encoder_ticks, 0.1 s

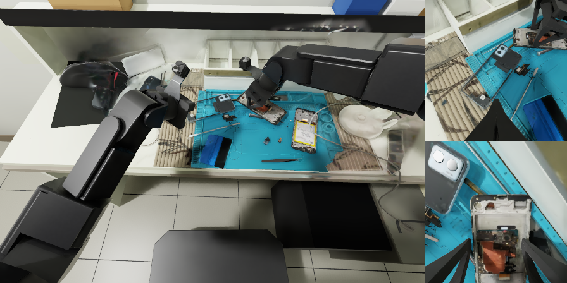R joints -67 27 92 -68 -74 3 57, 649 -121 33, 16 18 -97, 74 -67 0, 62. L joints 17 -20 -26 105 29 -7 -60, 563 86 107, 60 -47 -64, -62 -79 0, 0. Torso joints 80. Base. Camera 220 26 509, 50 0 -87, -1 -100 0
1289,2351,3099,1274,1208,2082,2696,62,2237,1818,1756,3245,2381,1974,1361,0,80,0,0,2048

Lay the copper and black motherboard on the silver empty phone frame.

1279,2351,3099,1260,1207,2076,2714,63,2237,1818,1756,3245,2381,1974,1361,0,80,0,0,2048
